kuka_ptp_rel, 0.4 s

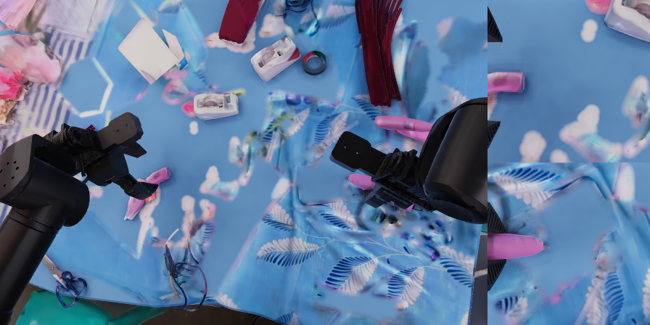R joints -83 -32 94 -94 -87 66 -4, 457 -62 50, 10 19 -98, 89 -46 0, 27. L joints -63 68 -68 -89 5 44 -71, 484 428 81, 9 -8 -99, -90 -43 -4, 80. Camera 310 2 852, 23 25 -94, 5 -97 -24

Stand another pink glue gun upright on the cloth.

R: PTP_REL {A1 0.05, A2 0.11, A3 0.17, A4 0.17, A5 0.18, A6 -0.24, A7 0.11}
R: GRIP(39.4)
L: PTP_REL {A1 1.94, A2 -1.31, A3 -0.08, A4 1.93, A5 0.82, A6 -0.95, A7 3.02}
L: GRIP(55.7)
